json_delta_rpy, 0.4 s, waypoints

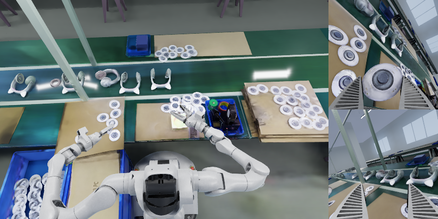R 558 -103 212, 68 73 -4, 69 -65 -31, 97. L 439 366 177, 72 -50 -49, 8 -64 76, 90. Camera -194 -31 1414, 53 1 -85, -2 -100 -3

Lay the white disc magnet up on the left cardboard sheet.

{"right": {"position": {"x": 25.3, "y": -77.6, "z": -28.7}, "rotation": {"roll": -10.1, "pitch": 10.6, "yaw": -11.6}}, "left": {"position": {"x": 1.8, "y": 41.6, "z": -38.7}, "rotation": {"roll": 16.0, "pitch": 0.3, "yaw": 1.5}, "grip": 0.73}}
